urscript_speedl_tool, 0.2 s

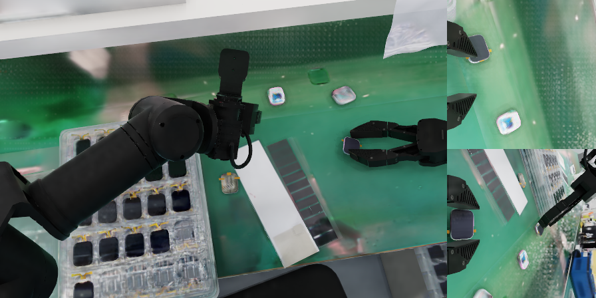R 288 715 294, -88 44 17, 25 14 96, 44. L 26 697 362, 5 87 50, 99 3 -15, 53. Camera 753, 0 93 37, 100 0 0

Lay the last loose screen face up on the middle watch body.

speedl(in_tool([0.023, 0.142, 0.017, -1.14, 0.01, 0.75]), a=5) # right
rq_move(167) # right
speedl(in_tool([-0.073, 0.026, -0.014, -0.50, 0.20, 1.38]), a=5) # left
rq_move(118) # left
